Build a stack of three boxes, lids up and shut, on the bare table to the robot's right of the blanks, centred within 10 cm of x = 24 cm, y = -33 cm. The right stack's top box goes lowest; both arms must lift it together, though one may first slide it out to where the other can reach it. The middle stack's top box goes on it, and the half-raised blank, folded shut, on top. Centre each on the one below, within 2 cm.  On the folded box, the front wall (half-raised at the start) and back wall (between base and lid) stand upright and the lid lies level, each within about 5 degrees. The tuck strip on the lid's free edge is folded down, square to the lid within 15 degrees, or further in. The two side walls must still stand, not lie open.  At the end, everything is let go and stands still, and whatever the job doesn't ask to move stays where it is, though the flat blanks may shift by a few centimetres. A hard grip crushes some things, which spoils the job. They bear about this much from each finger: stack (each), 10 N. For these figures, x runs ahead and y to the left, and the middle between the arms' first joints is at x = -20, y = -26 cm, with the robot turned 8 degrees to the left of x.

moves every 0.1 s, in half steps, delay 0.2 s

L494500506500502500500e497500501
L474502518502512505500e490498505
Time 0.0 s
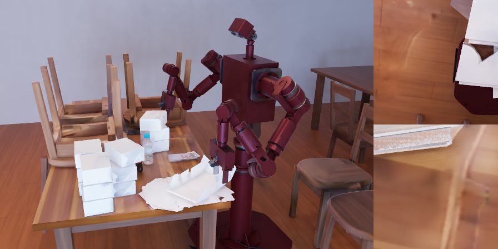C521 R460694792476597490465502594074e497684832 L531694598499600501465499594074e575675586

L449504541505524510500e480496510
L426506563506532513500e467492516
L408504584507542517500e458488523
L397500603505550521500e450484527
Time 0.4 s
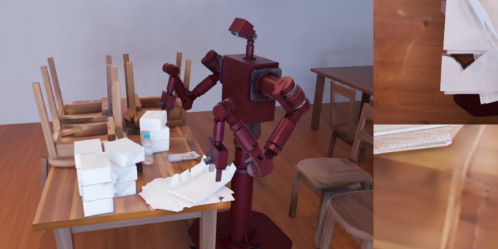C521 R460694792476597490465502594074e497684832 L521694607493600505481493598074e570674589

L390498622504558525500e445480534
L386496640504564531500e441478540
L388490653501566532500e440474544
L393486663498568535500e436468549
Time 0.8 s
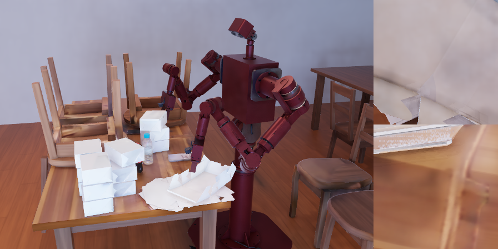C521 R460694792476597490465502594074e497684832 L497694634479596516526490596074e558670597

L401482670497568539500e441466551
L414482675494570540500e444462556
L427480674491570543500e447460558
L441478666488566545500e452460557
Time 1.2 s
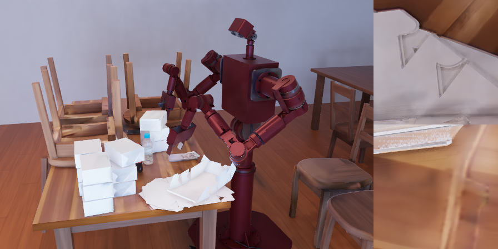C521 R460694792476597490465502594074e497684832 L476690672464589529573507568074e546663608

L453480660486562544500e458458559
L464480648487558542500e463460555
L474484631486554540500e471462551
L484486615486548538500e477468547
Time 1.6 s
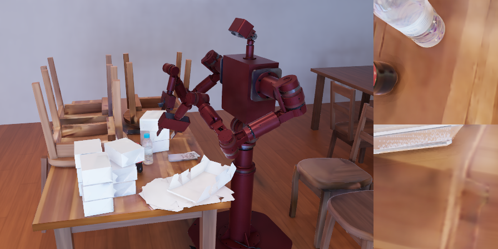C521 R460694792476597490465502594074e497684832 L465686708453578542588540525074e536655621

L491488597488540534500e482472538
L495490575491532526500e487476531
L497494550493524519500e492484523
L497498526496512511500e496492511
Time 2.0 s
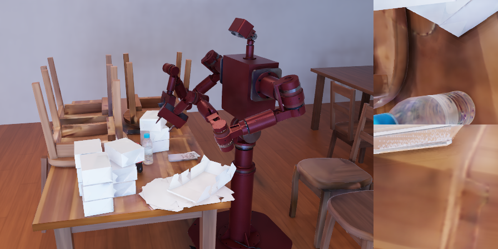C521 R460694792476597490465502594074e497684832 L463683728450570550580560496074e532649629

L495502507498504506500e499496504
L497502497
L498502495
L498502495
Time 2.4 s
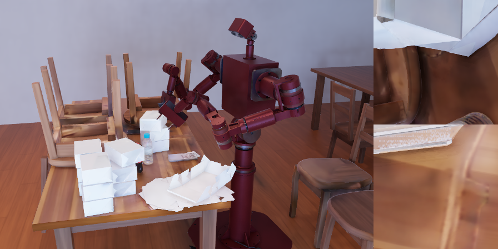C521 R460694792476597490465502594074e497684832 L464682734449568553575565488074e531647632

L496502494
L496504494
hold
hold
hold
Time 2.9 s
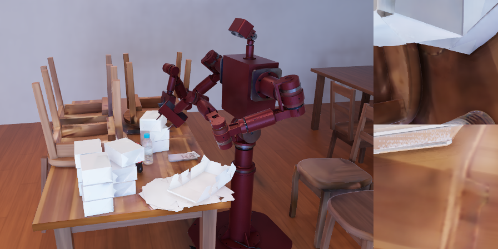C521 R460694792476597490465502594074e497684832 L463682734449568553575566488074e531647632

Re500500500
R498500499500494500500e501500498
R498498499500486500500e501502498
R498496499500482500500e501502496
R496496499499476502500e501502496
R494498498501472503500e503502497
R494498498501470503500e502502494
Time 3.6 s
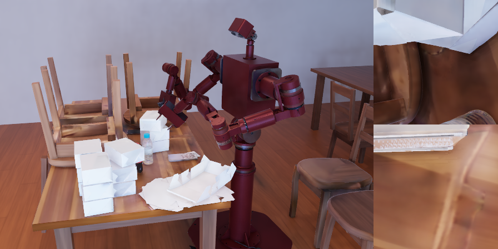C521 R460693792477596487455501589074e497684831 L463682734449568553574566488074e531647632

R496496499499466504500e504504495
R496494499499464504500e504504495
R494496500499464504500e503502492
R494496500498462506500e505504493
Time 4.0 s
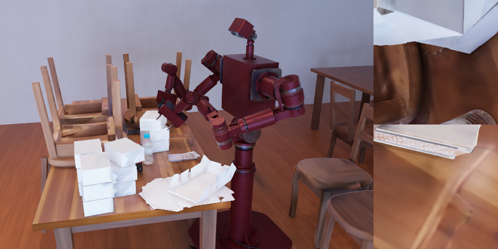C521 R458692792479596481431499572074e498685830 L463682734449568553574566488074e531647632

R494496500497462508500e505504493
R494496500499464508500e504502495
R496496501499466508500e504502495
R496496501497466508500e504502495
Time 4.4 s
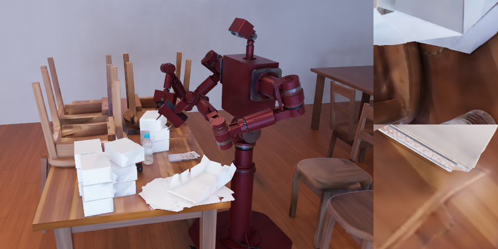C521 R457691792480595474413495549074e498686829 L463682734449568553574566488074e531647632

R496496501497470508500e504502495
R496498501499474508500e504502495
R496498501497476508500e503502497
R497500501498482506500e503502497
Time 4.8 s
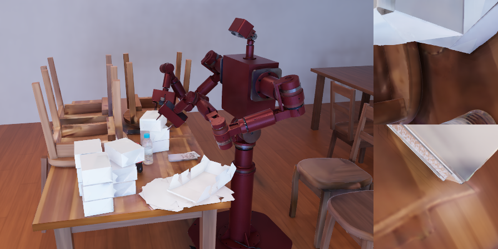C521 R456690792482593469404490526074e499686828 L463682734449568553574566488074e531647632

R497500501499488504500e501502498
R498500499499492502500e500500500
Re500500500
hold
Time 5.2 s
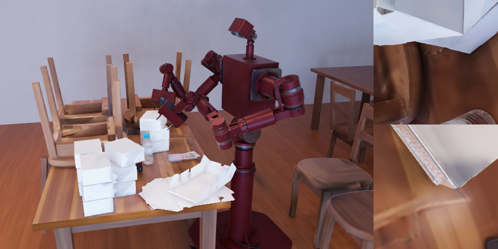C521 R456690792482592466402487517074e499686828 L463682734449568553574566488074e531647632

hold
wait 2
R502500494500500500460 L490506505503502499460
R502500488500500500460 L480512508504504499460
R502500484500500500460 L478514507504502499460
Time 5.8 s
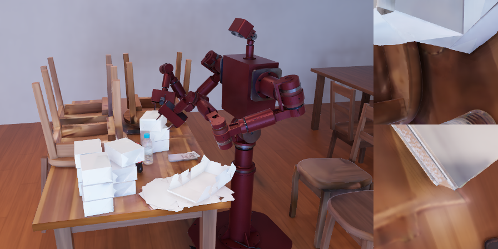C521 R456691792483592465402487516048e499686827 L462683734449567554574566488048e531647632

R498500487500500500462e496496516 L480512508504502499462e494484504
R497498490500500500485e496494524 L478512507504504499484e492480504
R498498493 L476512506503504499500
R499500496 L483508505
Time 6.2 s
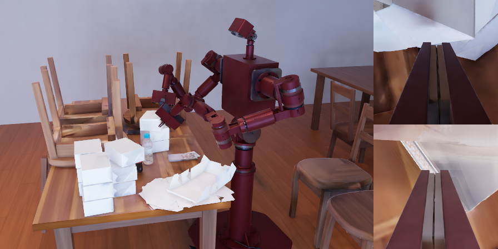C521 R456691789483592465402488515000e499686828 L458686736451566557574566488000e531646633

R500500494 L485506507504502499500
R498500493e496496518 L480508508504504499500
R498500493e496494522 L479510505505504498500e492482510
R499500496 L486508503e494480506
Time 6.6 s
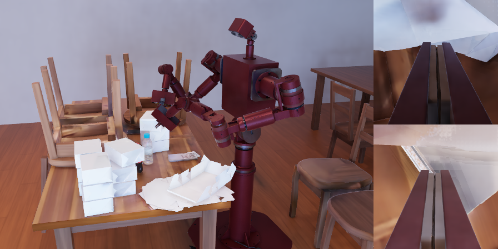C521 R456691787483592465402488515000e499686829 L453688736453565560574566488000e530644635

R499500496 L486504503503502499500
R498500495 L483504507
R498500493e496494516 L485504507504502499500
R500500494e497494520 L487504506
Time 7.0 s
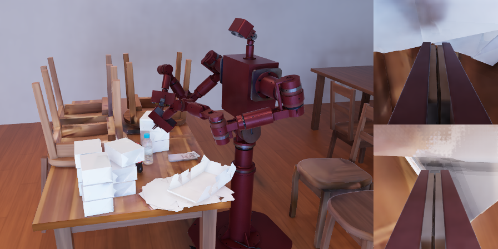C521 R456691786483592465402487515000e498685831 L449690737454564562575565488000e529642637

L492504504e495486507
R498500495 L495500509e495482509
R497500490 L496498511
R498500493 L499498510
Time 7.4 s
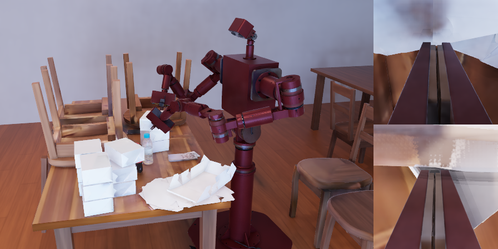C521 R456691785483592465402488515000e497684833 L448690738455563563575565488000e529641639

R500500494e495494513 L500500506
R499500491e495492515 L501500509
R498498495 L502500507
R499498497 L502500505
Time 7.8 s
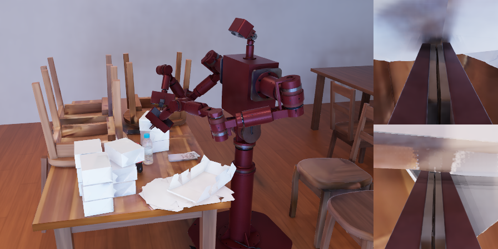C521 R455691783483592466402488515000e497684833 L446690739455563563575565489000e528639641

R499500496 L502500507e496484501
R499500496 L502498507e495482502
R498500493 L502496507
R499498496e497496509 L502498505
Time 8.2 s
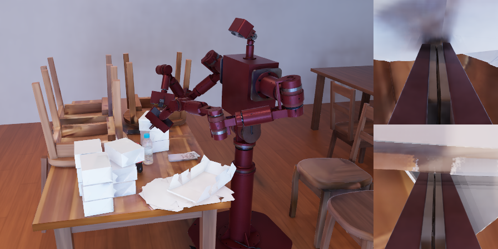C521 R455691784483593466402488516000e496683834 L446690740454563562574566488000e528638642

R499498496e498496512 L502498505
R499494496 L504492506
R499486497 L502488505
R499482497 L502482505
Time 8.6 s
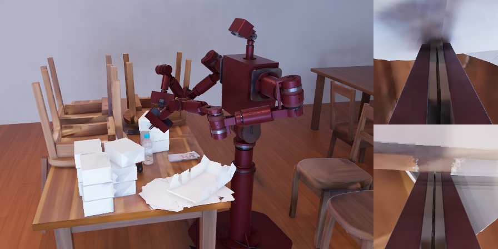C521 R455691783483593467402488516000e495682835 L446690739454564562575566488000e528637642

R499480496 L504480506
R499488496 L502488505
R499496497e496494511 L502496505e496488499
Re498496512 L504498506e496488499
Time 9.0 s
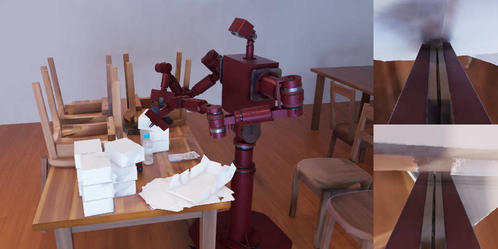C521 R455688783483593467402488517000e493681834 L446687740454564562574566488000e527635641

L502496505
R499498496 L502496505
R499498496 L502498505
L502498505
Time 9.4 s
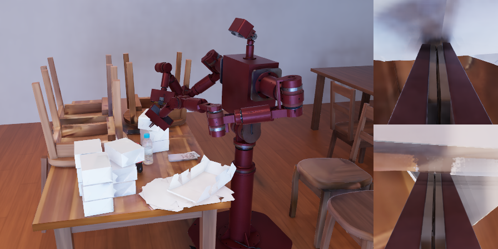C521 R455688783483593467402488517000e493680835 L446687740454564562574566488000e527634641

L504498506
L504498506
L502498505
L502498505
L502498505
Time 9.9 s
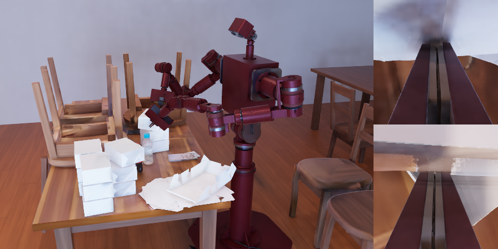C521 R455688783483593467402488517000e493681833 L446687739454564562575566488000e527634641

L502498505
Re506510472 L504498506
Re509518444 L502498505
Re511518434 L502498505
R499500496e510514436 L502498505
L502498505
R499498496 L502498505
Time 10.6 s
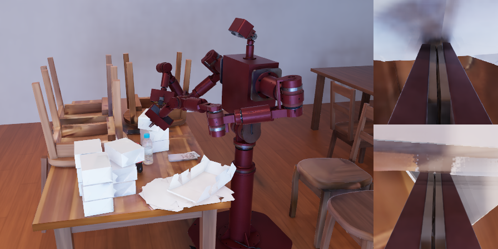C521 R455688783483593467402488516000e494683825 L446687739454564562575566488000e527634641

L504498506
L504498506
L502498505
L502498505
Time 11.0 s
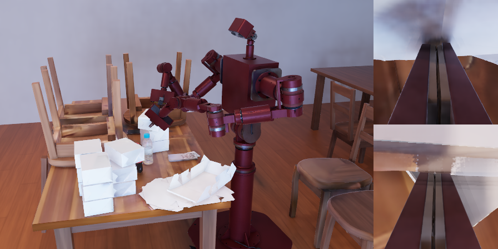C521 R455688783484593466402489517000e495684821 L446687739454564562575566488000e527634641

L504498506
L504498506
L502498507
L502498505
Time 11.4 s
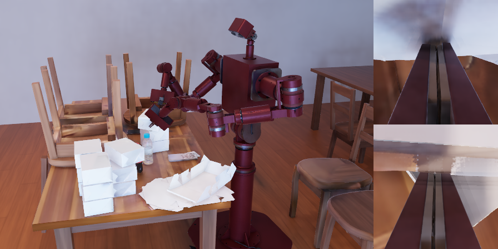C521 R455688783484593466402489517000e495684821 L446687739454564562575566488000e527634641

L504498506
L504498506
L504498506
R499504497 L503502503
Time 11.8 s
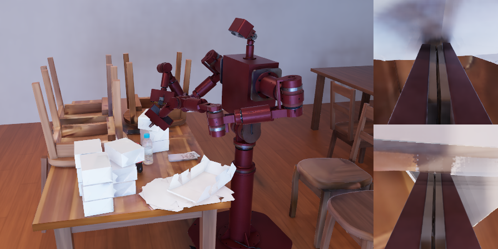C521 R455688783484593466402489517000e495684821 L446687739454564562575566488000e527634641

R499508496 L502508501
R501510492 L503510499
R501512490e506504519 L504510495
R501510485e503502520 L503508491
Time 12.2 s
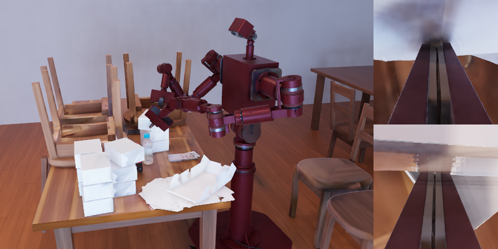C521 R455689782483593466402489517000e496685822 L446689739454564562575566488000e527635640

R500506483 L504506489
R500504481 L504504489
R500502481 L502502488
R502502484 L503502491
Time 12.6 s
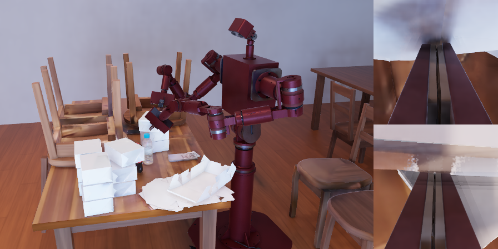C521 R455691779483593466402488516000e496685824 L446690736454564562574566488000e527635637

R501502485e497498514 L505504491e497490486
R501504490e497498520 L504504495e497490490
R500504494 L502502501
R499502496 L503502503
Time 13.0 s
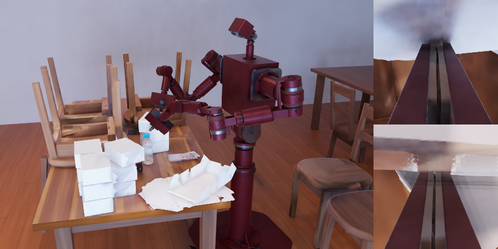C521 R455691777482593466402488517000e496685824 L446691733454563562574566489000e527635635

L505500504
R501498503 L503500497
R502498511 L501500492
R501500515 L500500489
